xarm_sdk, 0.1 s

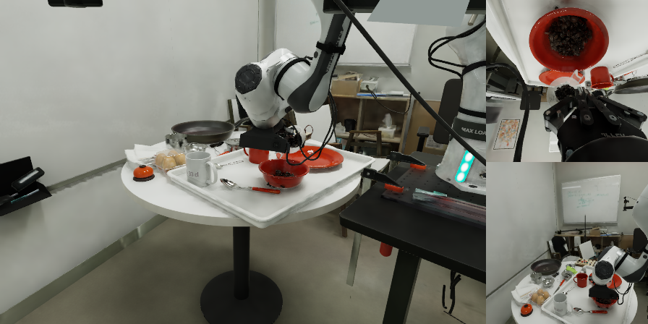R 503 73 139, 24 -73 -63, 95 31 1, 6. Camera -42 846 408, 63 -69 -35, -74 -67 0
arm.set_servo_cartesian([502.6, 73.4, 138.9, 179.4, 50.6, 107.5])
arm.set_gripper_position(57)

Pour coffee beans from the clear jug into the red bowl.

arm.set_servo_cartesian([512.0, 81.6, 132.1, 178.6, 60.8, 109.3])
arm.set_gripper_position(0)
